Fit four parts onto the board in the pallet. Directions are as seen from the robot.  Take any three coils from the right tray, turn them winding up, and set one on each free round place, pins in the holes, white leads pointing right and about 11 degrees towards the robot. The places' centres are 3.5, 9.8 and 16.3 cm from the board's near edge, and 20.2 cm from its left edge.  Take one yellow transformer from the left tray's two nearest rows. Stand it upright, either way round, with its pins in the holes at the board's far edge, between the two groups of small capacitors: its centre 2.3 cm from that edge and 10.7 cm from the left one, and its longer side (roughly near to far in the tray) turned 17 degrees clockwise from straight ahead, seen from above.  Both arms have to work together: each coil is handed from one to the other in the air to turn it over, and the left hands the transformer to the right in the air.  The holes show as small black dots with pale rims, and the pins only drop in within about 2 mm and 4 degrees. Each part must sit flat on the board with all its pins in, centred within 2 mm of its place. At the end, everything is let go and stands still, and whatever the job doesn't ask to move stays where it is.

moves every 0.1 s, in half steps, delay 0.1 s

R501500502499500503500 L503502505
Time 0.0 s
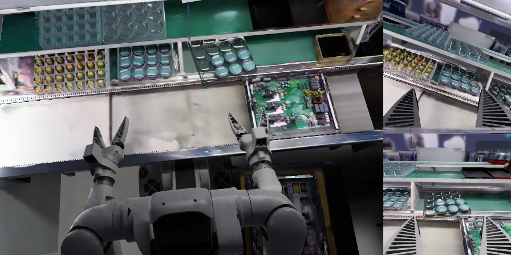C573 R543764346490536593599499511119e540723183 L416762335493534594593468519119e446723173

R504500502497500507500 L506504510498502501500
R506498506493498516500 L513510525496506505500e442536512
R508494509492498521500 L516512535496510505500e422550522
R511492514490498527495e507572550 L530516550494514506500
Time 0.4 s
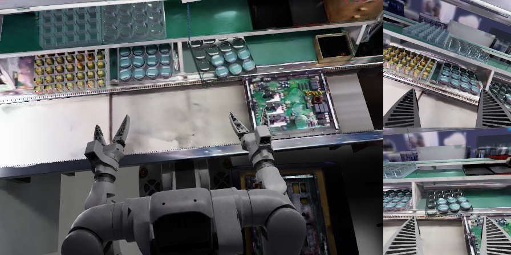C573 R544764347486539591599508512119e540729188 L417764339495536593594470517119e440730176

R512490516488498531495e517590571 L535520561494514509500
R508490516489496528494 L536516567494516509500
R503488517492496526500 L534516568494516509500e438582591
R502490515494498520500 L527512561495514508500e444566585
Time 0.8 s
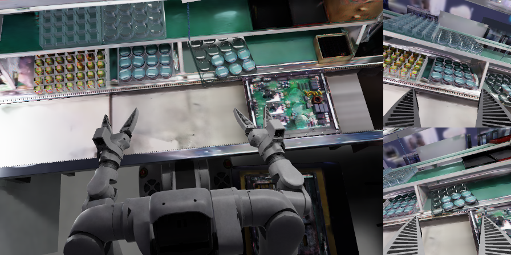C573 R546763348477543587596526512112e542742199 L424768349502541591596475510119e430743187

R506494513494498520500e540548562 L533514559495514508500
R506494513494498520500e552540559 L539516561495514508500
R512500512491498520500 L541516564494516509500
R505498509496498512500 L522510540497510507500
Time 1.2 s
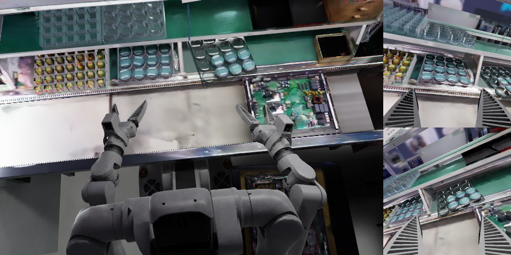C573 R547762350470544585590541511111e548752211 L431772360509545589598479501119e421754204

R507494512496498512494e542512531 L526508538497508507500
R505496509493498519494e559510532 L540516543495510508500
R516502511490498518500 L545518552494512509500
R513500511491496520500 L546518549494512509494
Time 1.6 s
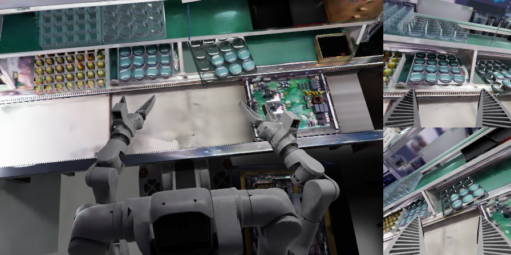C573 R548761351463543582585552510105e556756219 L439775368514548586598483494119e417759218

R512496512493498519500e566488509 L551516546495512508494e477512582
R513496511491498520500e575474485 L553516545495512508495e480508580
R514502508489498521495 L557516540495510508493
R517504509490498518495 L559514536494510506494
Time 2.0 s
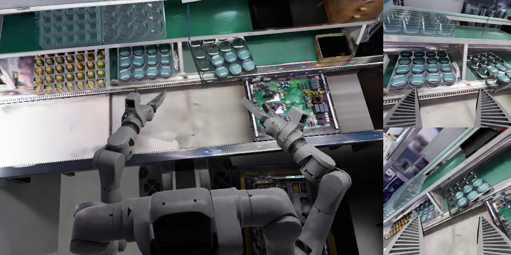C573 R550760353455542579576565509104e568754222 L451779377519553583598487486110e415762233

R512500509491498520500e565464484 L558514535494510506500
R509500506494500513500e558460472 L534508526498504504500
R511506503493500511500 L538508524498504504494
R508502505491498517500 L553514526496508505494e502496553
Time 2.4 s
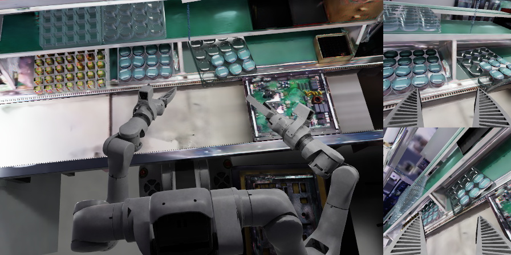C573 R552759355449540576567574506100e579748221 L462782383522556580598490480103e416763246

R510498508491498520500e550468502 L563514530496510505500e502494562
R509500506494498513500e543468493 L537508522499506505500
R508504505493498511494 L541510522498506504494
R509500506491498517494 L555514525496506505494
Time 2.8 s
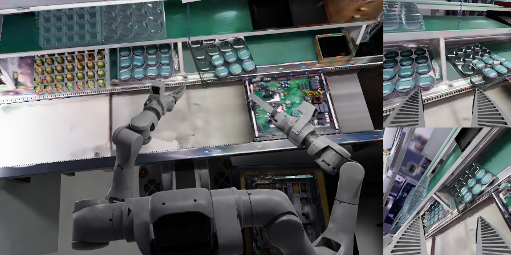C573 R553759356444538573559581503099e586744221 L472784387525558577597492475098e418762254

R512498509491498520500 L563514530496508505500
R506500506494498513500e528478504 L540506523498506504500e505490546
R503500505494498513500e528476504 L538508524498506504494e503488547
R509500506491500517500 L552512527497506507494
